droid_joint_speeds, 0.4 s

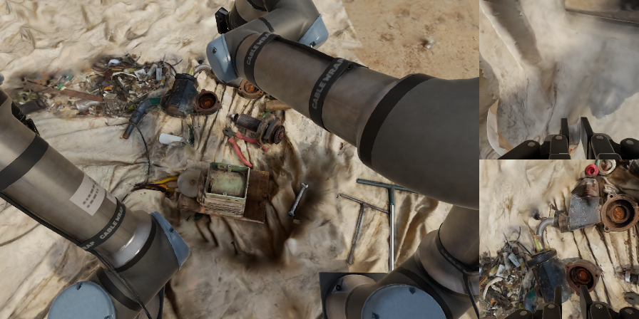R joints -57 -114 -95 -38 99 69, 647 38 258, 24 34 -91, -52 -75 -41, 21. L joints -40 -125 -98 -68 99 -63, 414 615 67, -35 -16 -92, 87 33 -38, 16. Camera 72 0 853, 38 1 -93, 1 -100 -1

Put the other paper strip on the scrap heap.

[0.00, 0.00, 0.01, 0.00, 0.00, 0.00, 0.76, 0.00, -0.01, 0.01, -0.01, 0.00, 0.00, 0.82]
